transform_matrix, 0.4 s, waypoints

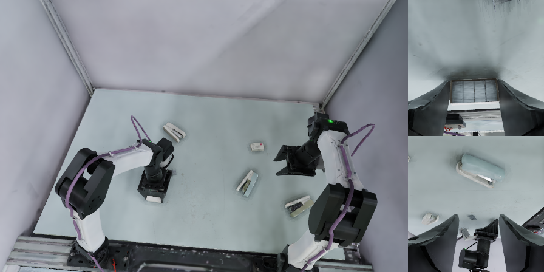R 314 -283 159, 0 21 -98, -100 -5 -1, 49. L 220 161 15, -14 0 -99, -7 -100 1, 55. Camera -84 -28 938, 54 2 -84, 7 -100 2
right matrix: 0.053 -0.999 -0.003 0.314 -0.977 -0.052 0.207 -0.283 -0.207 -0.008 -0.978 0.159; gripper: 0.049
left matrix: 0.988 -0.069 -0.140 0.220 -0.070 -0.998 -0.004 0.161 -0.140 0.014 -0.990 0.015; gripper: 0.055

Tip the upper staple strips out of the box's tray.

right matrix: 0.054 -0.999 -0.002 0.313 -0.977 -0.053 0.207 -0.283 -0.207 -0.009 -0.978 0.158; gripper: 0.050
left matrix: 0.988 -0.074 -0.139 0.220 -0.075 -0.997 -0.004 0.161 -0.138 0.015 -0.990 0.014; gripper: 0.070
